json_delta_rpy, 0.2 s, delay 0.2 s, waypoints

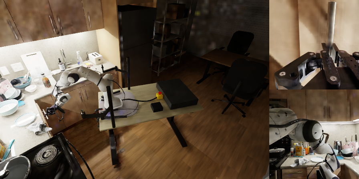R 749 -84 -88, 80 49 -36, 32 17 93, 13. Camera 6 1241 1117, -20 -78 -60, -97 25 0

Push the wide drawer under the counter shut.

{"arm": {"position": {"x": 33.6, "y": 12.9, "z": -0.2}, "rotation": {"roll": 0.6, "pitch": -0.1, "yaw": 0.0}, "grip": 0.00}}
